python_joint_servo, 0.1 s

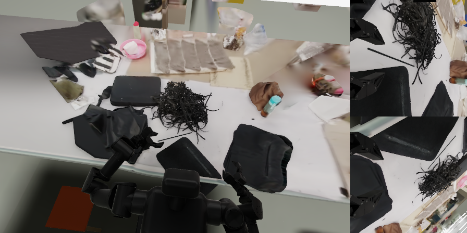R joints 61 -24 -33 -156 13 27 34, 325 -325 136, 77 17 -62, 58 -59 56, 78. L joints -13 47 -9 -130 33 66 -27, 476 157 129, 52 -52 -67, -75 -66 -6, 74. Camera -130 16 1361, 55 4 -83, 11 -99 3
right.servo_j([1.069, -0.424, -0.568, -2.721, 0.225, 0.466, 0.601])
right.gripper.move(0.078)
left.servo_j([-0.220, 0.827, -0.154, -2.264, 0.574, 1.153, -0.464])
left.gripper.move(0.074)

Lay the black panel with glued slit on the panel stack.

right.servo_j([1.225, -0.459, -0.563, -2.711, 0.396, 0.303, 0.537])
right.gripper.move(0.062)
left.servo_j([-0.685, 0.847, -0.549, -1.995, 0.466, 1.151, -0.742])
left.gripper.move(0.057)
